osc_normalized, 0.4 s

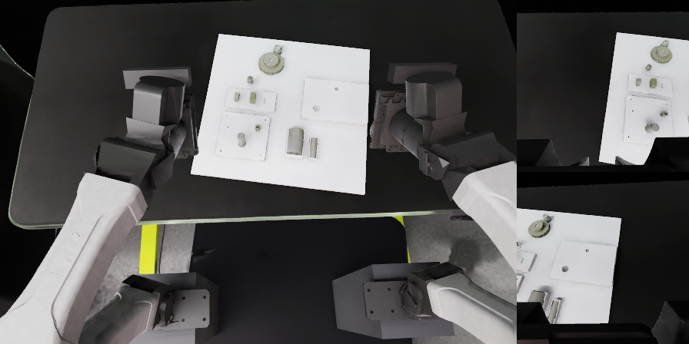R 297 -194 147, 71 2 -71, 0 -100 -3, 40. L 294 187 160, 70 0 -72, -1 -100 -1, 30. Camera -8 54 786, 35 -1 -94, -4 -100 0

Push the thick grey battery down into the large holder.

[0.002, 0.002, -0.002, 0.000, 0.000, 0.000, -0.09, 0.000, 0.000, 0.000, 0.000, 0.000, 0.000, 0.18]
